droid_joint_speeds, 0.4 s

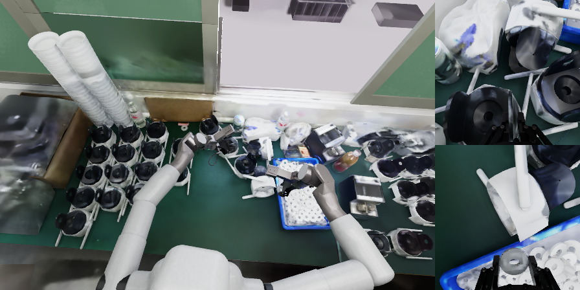R joints 108 72 -115 -95 25 35 69, 420 -354 142, 8 17 -98, 94 -33 1, 41. L joints -75 -2 78 -26 -43 26 -42, 647 -97 108, 29 -66 -69, -91 -41 0, 12. Camera 79 -39 1172, 48 1 -88, 6 -100 2

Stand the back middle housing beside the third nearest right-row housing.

[-0.15, 0.17, -0.05, 0.53, 0.12, -0.22, -0.15, 1.00, 0.05, 0.03, -0.04, -0.13, -0.04, 0.09, 0.18, 1.00]
